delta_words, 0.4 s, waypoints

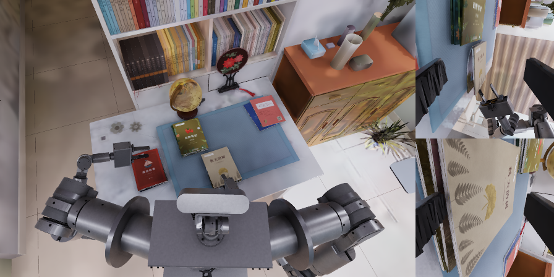R 119 1271 410, -28 57 78, -18 -82 54, 66. L -301 1199 548, 91 29 29, 24 -95 19, 67. Camera 1358, 2 88 47, 100 -2 0

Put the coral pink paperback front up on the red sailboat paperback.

R right 2 up 7 near 7 tipnear 1 tipright 1 open 18 L right 0 close 1
